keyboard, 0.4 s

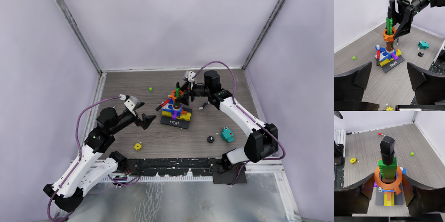R 41 691 484, -94 26 24, 24 -1 97, 64. L -109 638 363, 75 13 65, 66 0 -75, 89. Camera 956, -3 87 49, 100 3 0

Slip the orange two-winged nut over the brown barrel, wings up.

R> f15 x41
